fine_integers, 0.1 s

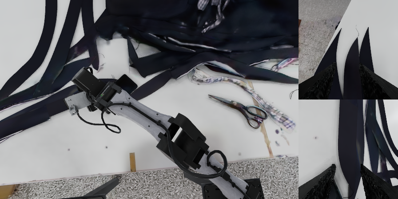R 403 230 32, 29 54 -79, 81 30 50, 57. L 176 874 55, -4 66 -75, 94 29 20, 56. Camera 146 9 750, 29 -3 -96, -9 -100 1
40266,22952,3230,-15445,-24997,-9954,5720,17642,87446,5545,-14662,-21397,-7657,5641

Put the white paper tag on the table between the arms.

40065,21616,7265,-15336,-24950,-10314,5783,19509,84122,8657,-16438,-20041,-8674,5700
